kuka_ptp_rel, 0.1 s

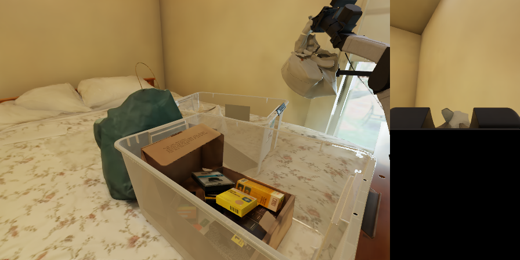R joints -39 126 139 19 -5 2, 503 -383 526, 72 -46 52, -55 -84 2, 11. Camera 99 747 423, 68 -61 -41, -67 -74 0

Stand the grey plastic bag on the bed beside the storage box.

PTP_REL {A1 -0.02, A2 0.12, A3 0.18, A4 -0.19, A5 -0.08, A6 0.05}
GRIP(0.0)
